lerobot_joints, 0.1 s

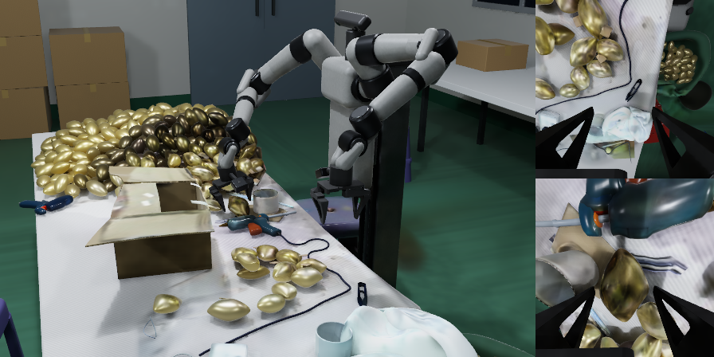R joints -46 36 -72 -106 -11 52 -70, 356 -72 44, -24 6 -97, 97 11 -23, 90. L joints -62 108 -77 -113 -4 -5 -56, 247 458 195, 0 2 -100, -100 -1 0, 89. Camera 910 1764 828, -32 -88 -34, -94 34 0
{"right_j1.pos": -46.4, "right_j2.pos": 36.4, "right_j3.pos": -71.9, "right_j4.pos": -105.5, "right_j5.pos": -10.8, "right_j6.pos": 51.9, "right_j7.pos": -69.7, "right_grip.pos": 99, "left_j1.pos": -61.8, "left_j2.pos": 108.3, "left_j3.pos": -77.3, "left_j4.pos": -113.0, "left_j5.pos": -4.2, "left_j6.pos": -4.9, "left_j7.pos": -56.3, "left_grip.pos": 99}

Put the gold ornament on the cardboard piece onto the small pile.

{"right_j1.pos": -44.7, "right_j2.pos": 35.9, "right_j3.pos": -72.4, "right_j4.pos": -104.8, "right_j5.pos": -11.6, "right_j6.pos": 51.7, "right_j7.pos": -67.9, "right_grip.pos": 92, "left_j1.pos": -61.8, "left_j2.pos": 108.3, "left_j3.pos": -77.2, "left_j4.pos": -113.0, "left_j5.pos": -4.2, "left_j6.pos": -4.9, "left_j7.pos": -56.3, "left_grip.pos": 99}
